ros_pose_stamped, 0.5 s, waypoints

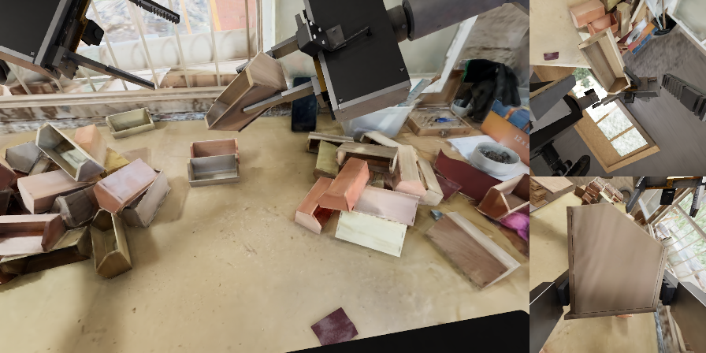R 474 -36 303, 22 88 -42, 82 7 57, 52. L 516 80 346, -15 -90 -42, 66 -40 63, 91. Base. Head -9 43. Camera 143 -7 446, 73 -10 -68, -15 -99 -1
right_pose: {position: {x: 0.4741, y: -0.0360, z: 0.3034}, orientation: {x: -0.450, y: -0.711, z: -0.512, w: 0.172}}
right_gripper: {position: 0.0524}
left_pose: {position: {x: 0.5156, y: 0.0799, z: 0.3462}, orientation: {x: 0.799, y: 0.265, z: -0.251, w: 0.478}}
left_gripper: {position: 0.0911}
base: {forward: 0.0000, left: 0.0000, turn_left: 0.000}
head: {pan: -0.151, tilt: 0.749}

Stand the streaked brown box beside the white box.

right_pose: {position: {x: 0.4742, y: -0.0360, z: 0.3032}, orientation: {x: -0.450, y: -0.711, z: -0.513, w: 0.172}}
right_gripper: {position: 0.0110}
left_pose: {position: {x: 0.5127, y: 0.0694, z: 0.3191}, orientation: {x: 0.870, y: 0.045, z: -0.100, w: 0.480}}
left_gripper: {position: 0.0920}
head: {pan: -0.150, tilt: 0.748}
